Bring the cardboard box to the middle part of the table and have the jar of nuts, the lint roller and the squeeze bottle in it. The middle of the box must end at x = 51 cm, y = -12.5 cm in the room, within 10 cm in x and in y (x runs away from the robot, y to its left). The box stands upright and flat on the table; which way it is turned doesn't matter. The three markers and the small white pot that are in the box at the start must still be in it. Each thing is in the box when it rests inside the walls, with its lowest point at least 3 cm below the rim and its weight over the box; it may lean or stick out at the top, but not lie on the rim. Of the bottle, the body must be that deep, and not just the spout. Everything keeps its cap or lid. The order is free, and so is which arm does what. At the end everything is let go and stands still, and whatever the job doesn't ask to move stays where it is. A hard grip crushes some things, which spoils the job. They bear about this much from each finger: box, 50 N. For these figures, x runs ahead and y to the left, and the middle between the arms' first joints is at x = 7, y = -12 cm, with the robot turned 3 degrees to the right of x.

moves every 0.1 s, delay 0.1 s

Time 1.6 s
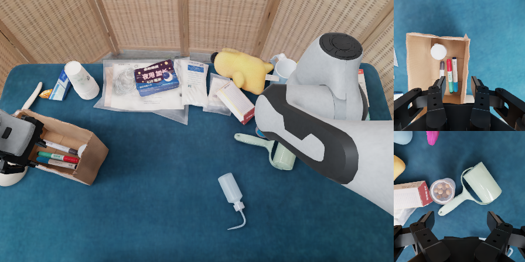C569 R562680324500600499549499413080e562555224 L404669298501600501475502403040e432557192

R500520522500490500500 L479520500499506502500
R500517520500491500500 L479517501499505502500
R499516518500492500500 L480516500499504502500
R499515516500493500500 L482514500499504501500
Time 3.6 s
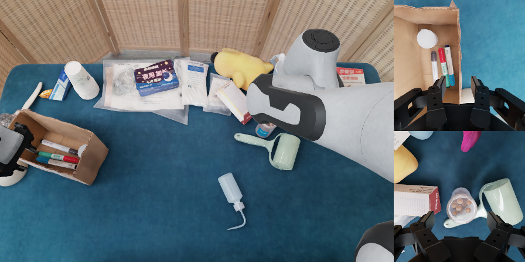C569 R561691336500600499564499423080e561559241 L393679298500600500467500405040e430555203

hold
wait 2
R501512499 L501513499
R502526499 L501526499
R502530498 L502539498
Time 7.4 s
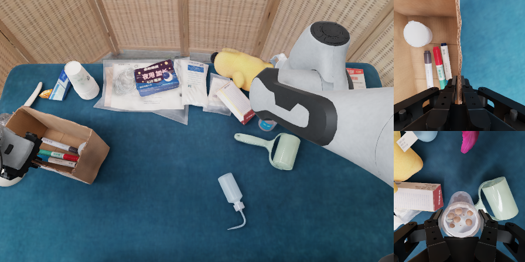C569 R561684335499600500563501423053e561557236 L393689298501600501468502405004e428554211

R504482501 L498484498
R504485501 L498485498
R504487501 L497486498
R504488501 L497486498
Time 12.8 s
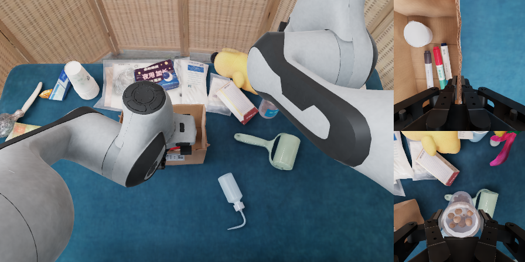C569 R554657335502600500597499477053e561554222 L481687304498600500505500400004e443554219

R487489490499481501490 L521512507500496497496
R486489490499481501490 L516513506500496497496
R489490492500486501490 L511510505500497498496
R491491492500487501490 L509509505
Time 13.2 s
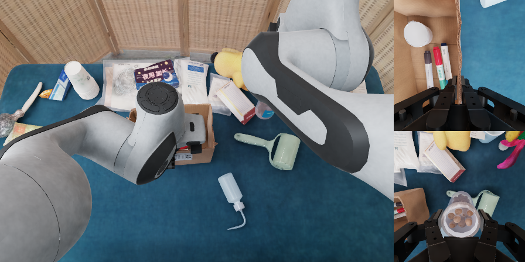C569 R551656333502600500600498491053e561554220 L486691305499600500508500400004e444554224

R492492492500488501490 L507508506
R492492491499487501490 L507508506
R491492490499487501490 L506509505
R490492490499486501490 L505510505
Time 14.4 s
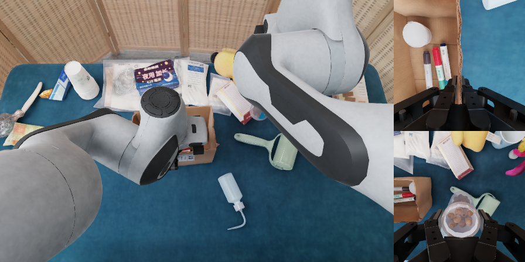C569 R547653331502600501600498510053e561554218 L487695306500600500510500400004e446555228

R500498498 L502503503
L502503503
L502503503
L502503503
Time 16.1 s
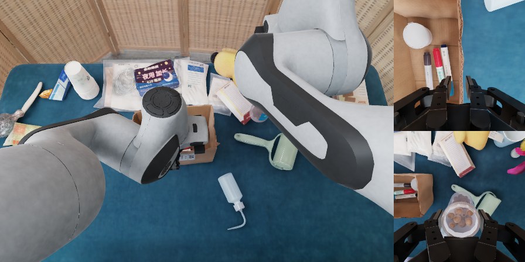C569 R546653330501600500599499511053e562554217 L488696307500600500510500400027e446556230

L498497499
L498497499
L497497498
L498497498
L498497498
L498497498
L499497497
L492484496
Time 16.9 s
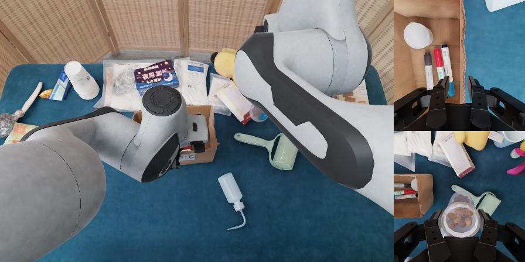C569 R546652330501600500599499511053e562554217 L488696307500600500510500401030e446556230

L486471496
L480459496
L483465496
L481463495
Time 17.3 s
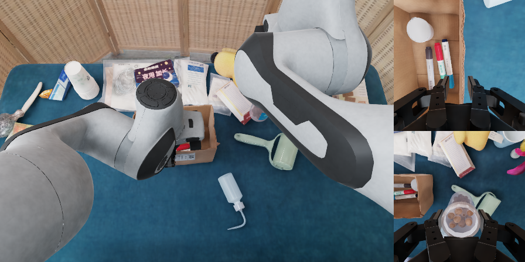C569 R546653331501600500599499511053e562554217 L484690307499600499510499401030e444555225

L479464493
L475463491
R486500497501500498490 L467469491
R471500493501500496490 L461475491
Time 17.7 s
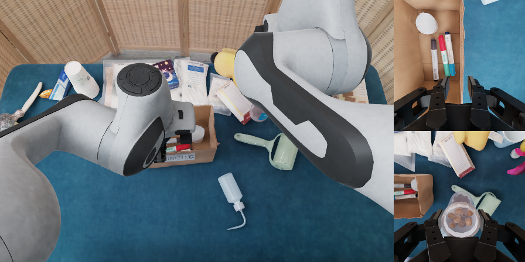C569 R546653331501600500599499511053e561554217 L479678307499600499510499400030e440554214

R458500490501500494490 L456482490
R464500491501501494490 L463490491
R466501490501501493490 L461494491
R468501491501502492490 L458496492
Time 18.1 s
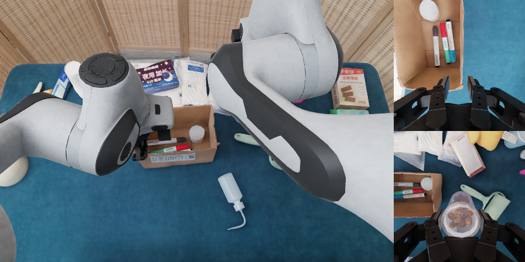C569 R534653328503600500599497513053e560554217 L469672306500600499510499401030e437554205

R466501490501502491490 L453496492
R473500493501502492490 L459498493
R470500493501502491490 L457497493
R469500493501502491490 L455497493
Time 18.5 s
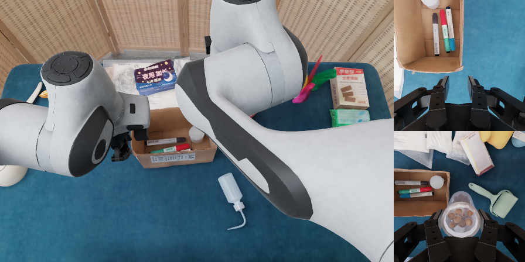C569 R523653325508600501599492513053e558554217 L458670305502600499511498401030e435555200

R464500493501502490490 L450496493
R471500495501502492490 L458497493
R470500495502502492490 L457497493
R469500495502502492490 L456496492
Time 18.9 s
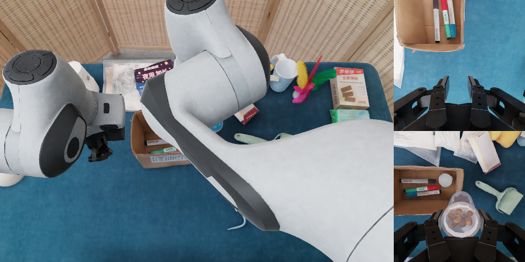C569 R511653322514599501598486513053e555554219 L446668304502600499511499401030e434556196

R464500494502502491490 L451496492
R471500496502502492490 L459497493
R469504496502502491490 L457497493
R469508496502502491490 L456497493
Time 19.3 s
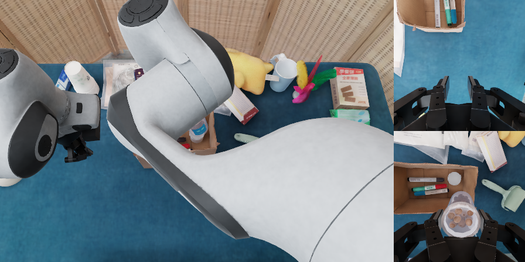C569 R500653319519598502597481512053e552555223 L435666303502600499511499401030e433557193

R474509498502502492490 L460498493
R487521499502502493490 L467498494501501502540
R501532502501502494490 L474498495501501502540
R512537503501502495490 L480499496500501502540
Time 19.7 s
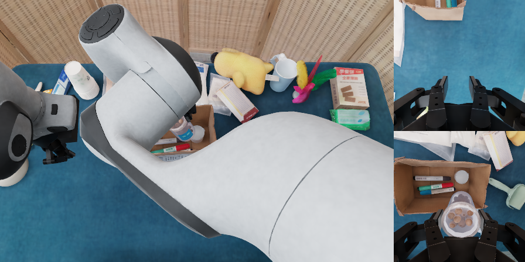C569 R492657316524597502596476512053e549556227 L425665302502600500511500401038e433557191

R517543504502501497490 L482499496500501502540
R521547504503501498490 L482499496500501502534
R525548504504501499490 L482499497500501502526
R522537503504501499490 L484499497500501502517
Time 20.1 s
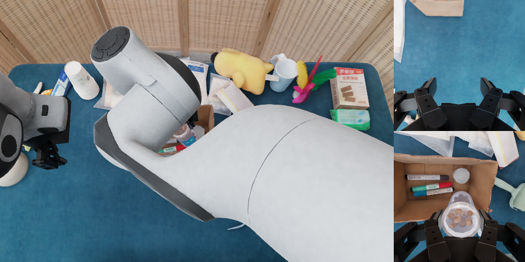C569 R494669316527596500596474512053e547558232 L422664302502600500511500401072e433558190

R521537503504501499490 L483499497500501503509
R520538503504501499490 L482498498500502503500
R519539503504501499490 L481498498499502503500
R518542502504501499490 L479497498
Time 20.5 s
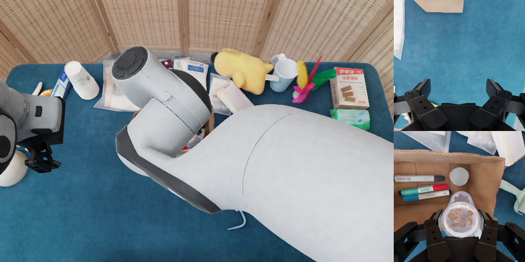C569 R499680316527596500596473512053e546559236 L419664301502600500511500401085e433558190

R515541502503501499490 L479497498
R512536503503500500490 L480498498
R509531503503500500490 L480498498
R506525503504500500490 L482499498
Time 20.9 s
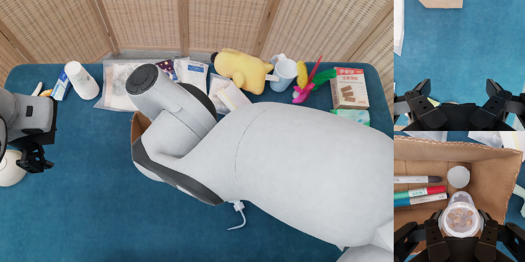C569 R501692316527596500596473512053e545561241 L415663301502600500511500401085e433558190

R505520503504501500490 L483499499
R504516502504501500490 L484499499
R504513502503500500490 L485499499
R505509502503500500490 L485499499
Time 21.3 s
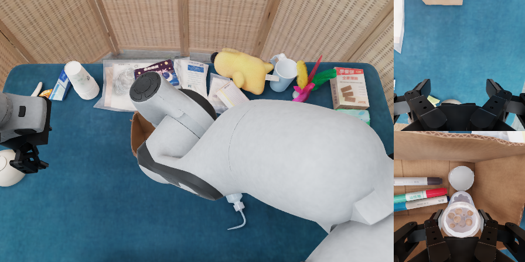C569 R501697316527596501596473512053e544563244 L413663300502600500511500401085e433558190

R505506502503500500490 L483500499
R505503503503500499490 L482500499
R505502503504500499490 L482500499
R505501503504501499490 L485500499
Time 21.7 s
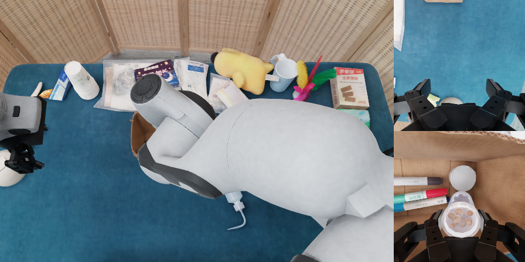C569 R502699316527596501596473512053e544563245 L410662300502600501511500401085e433558190

R504502501 L488501500
R503501500 L490501500
R502500499 L491502500
L491502500
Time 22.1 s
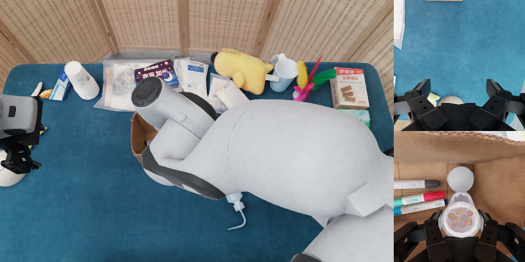C569 R502699317528596503595472510053e544563245 L409662300502600501511501401085e433558190

L491502500
L492502500
L495501500
L498501501
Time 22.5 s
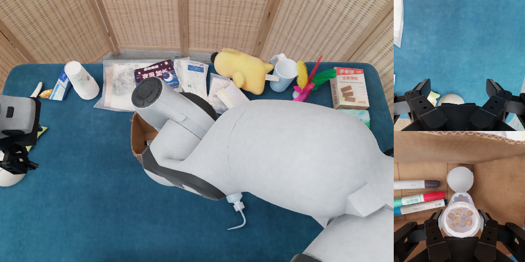C569 R502699317528596503596472510053e544563245 L407662300501600500510500400085e433558190

hold
hold
hold
hold
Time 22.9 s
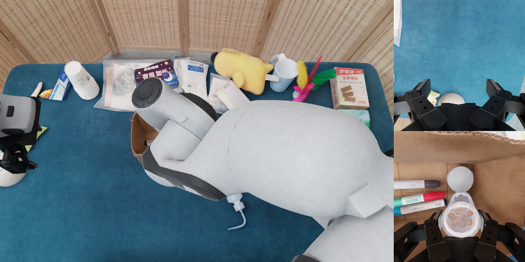C569 R503699317528596503596472510053e544563245 L407662300500600499509499400085e434557191

hold
hold
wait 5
R501500500499500500514
R501500500499500500509
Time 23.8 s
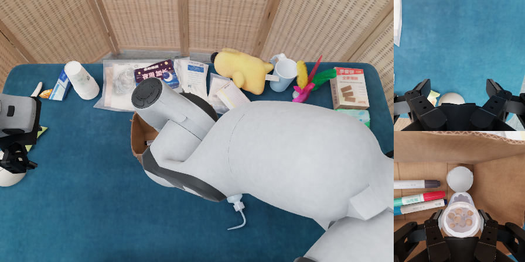C569 R503699317528596504595472510053e544563245 L407662300500600499509499400085e434557191

R501500500499500500509
hold
hold
hold
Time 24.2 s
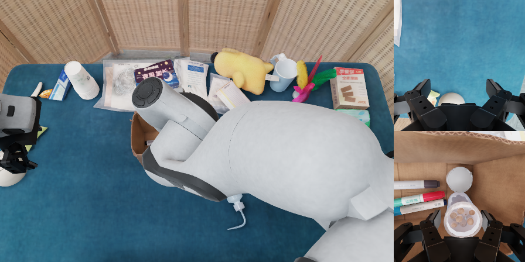C569 R503699317528596504596472510061e544563245 L407662300500600499509499400085e434557191

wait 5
R495489499
R492477500
R487459500
R482444499
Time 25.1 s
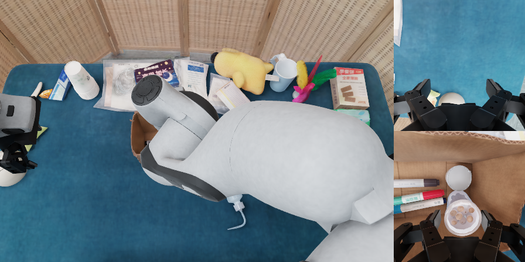C569 R503697317528596502596472510061e544562243 L407662300499600499510500400085e434557191

R481436499501500500500
R483434498502502500500
R496450500503508500500
R508467502503514499500
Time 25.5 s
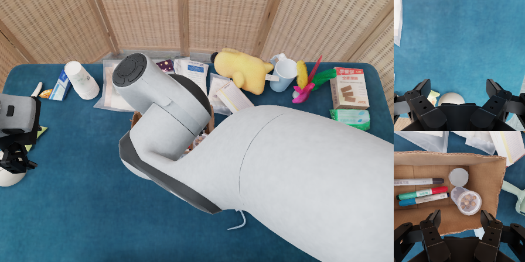C569 R498679317528596503596472508061e546559236 L407662300500600499510499400085e434557191

R519485505504521498500
R526496508504525498500
R529501510505528498500
R530501510505529498500
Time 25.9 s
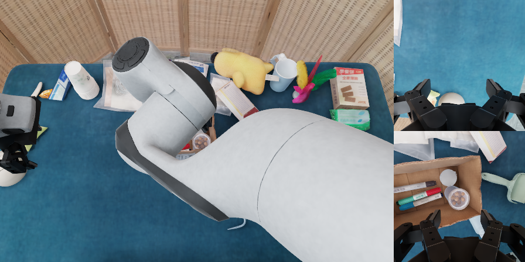C569 R503672317529596501595471491061e549557231 L407662300500600499510499400085e434557191

R530500509506529497500
R529499508507529497500
R529498508507529496500
R529497508507528496500
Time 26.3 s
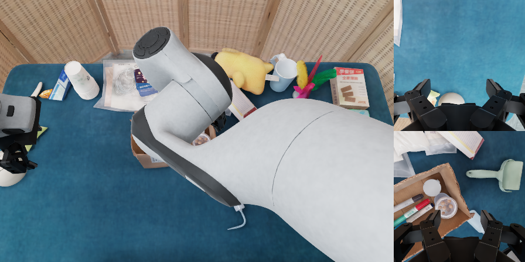C569 R512672320531595496588470464061e550557232 L407662300500600499510499400085e434557191

R530497508508528495500
R531497509508528495500
R531497509509528495500
R532496510509528494500
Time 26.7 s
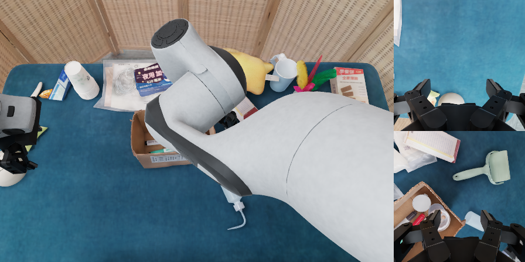C569 R520672321532594493575470441061e551557232 L407662300500600499510499400085e434557191

R533496510509528493500
R533496510509527493500
R533496511509527492500
R533496512510527492500
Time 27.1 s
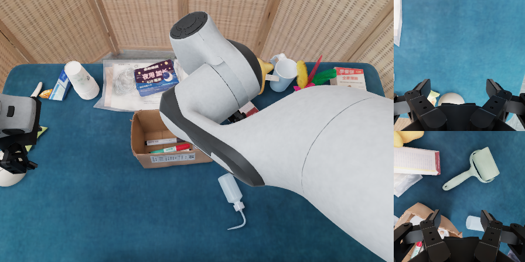C569 R529671323534594489555471422061e553557233 L407662300500600499510499400085e434557191

R533496513510527492500
R533496513510527492500
R533497513510527491500
R532499513510527491500
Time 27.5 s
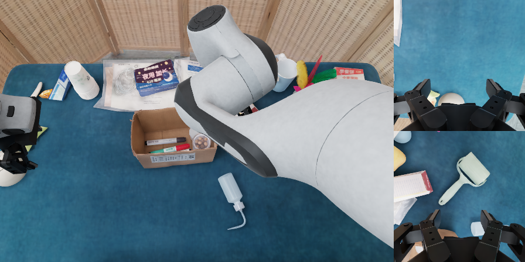C569 R537671324535593487531475408061e554557233 L407662300500600499510499400085e434557191

R526514512510526491500
R520528511509526491500
R512542509509524491500
R506553509508523491500
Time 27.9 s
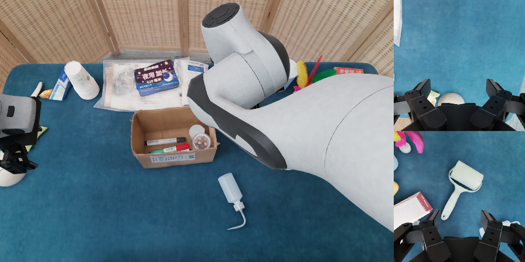C569 R545672325538591484505481402061e555558236 L407662300500600499510499400085e434557191

R503553510508519492500
R502555510509518493500
R502552511509517493500
R501548510509516493500
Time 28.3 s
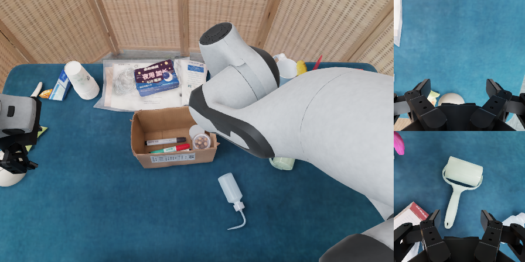C569 R545686325540590480484486402061e553561244 L407662300500600499510499400085e434557191

R501536510507512494500
R500531510507510495500
R499527512507508495500
R499525513507508496500
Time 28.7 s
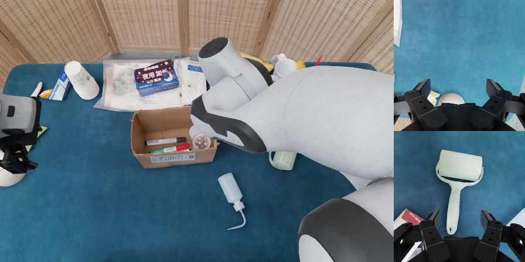C569 R546696324541589478472490405061e551565250 L407662300500600499510499400085e434557191

R499523512507507496500
R499522512506506496500
R499520512506505496500
R499518512506504496500
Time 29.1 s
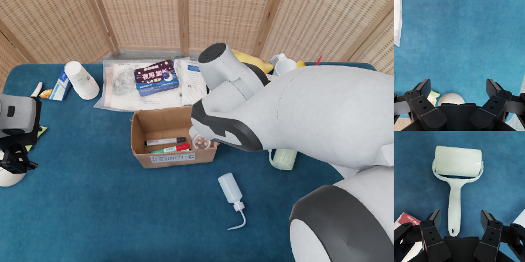C569 R546701324541589478465493407061e550566253 L407662300500600499510499400085e434557191

R499518512506504496500
R499518512505504497500
R499516511505503497500
R500513512504502497500
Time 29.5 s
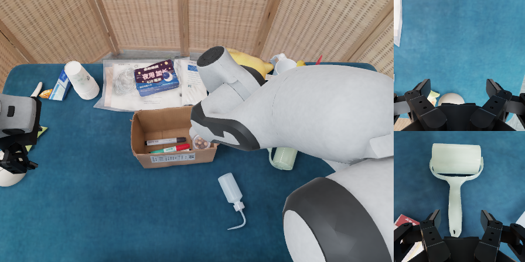C569 R546704325541588478461495408061e550568255 L407662300500600499510499400085e434557191

R500511511504501498500
R499509511504500498500
R499508511504500498500
R499508511504500498500
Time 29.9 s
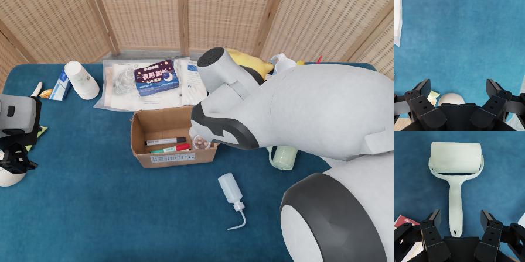C569 R546705325542588478460495408061e549569256 L407662300500600499510499400085e434557191

R499507509503500498500
R499506506
R500504503
hold
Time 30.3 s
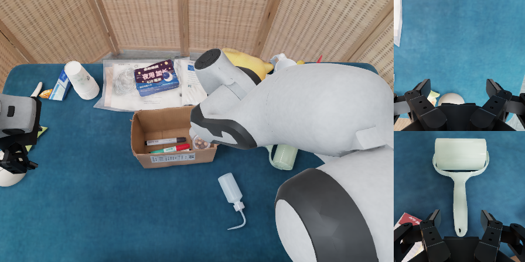C569 R545707327543588480460499408061e549570258 L407662300500600499510499400085e434557191

hold
R501498500
R500497499
R500498499
R500498498
R500498498
R500498498
R500498498
R500498498
R500498498
R500498498
R500498498
R500498498
R500499498
